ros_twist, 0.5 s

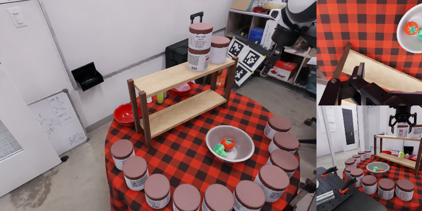R 507 -230 349, 19 5 -98, -25 97 0, 88. Camera 294 493 720, 59 -50 -63, -68 -73 -5

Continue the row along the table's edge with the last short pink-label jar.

twist: {linear: {x: 0.129, y: 0.112, z: 0.154}, angular: {x: 0.01, y: -0.07, z: -0.45}}
gripper: {position: 0.088}
